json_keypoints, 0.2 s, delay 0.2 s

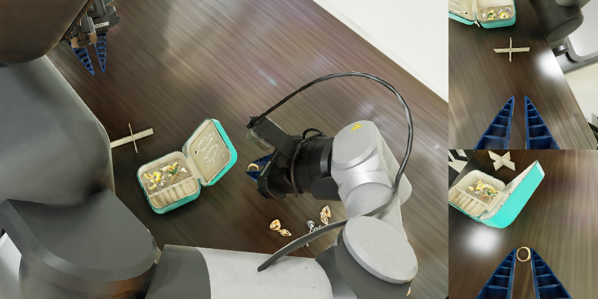R 341 -61 44, -22 61 -76, 94 34 0, 20. L 224 269 104, -18 -47 -86, -94 34 0, 15. Camera 32 -357 955, 28 35 -89, 78 -62 0
{"right": {"points": [367.8, -133.6, 135.2, 322.3, -67.8, 43.5, 359.7, -54.1, 43.5]}, "left": {"points": [245.1, 325.1, 207.5, 207.5, 274.6, 103.9, 240.3, 262.5, 103.7]}}

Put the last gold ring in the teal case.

{"right": {"points": [325.3, -166.1, 155.9, 288.7, -97.9, 62.7, 321.2, -89.0, 62.5]}, "left": {"points": [245.1, 325.0, 207.5, 207.0, 274.7, 103.9, 240.7, 262.3, 103.7]}}
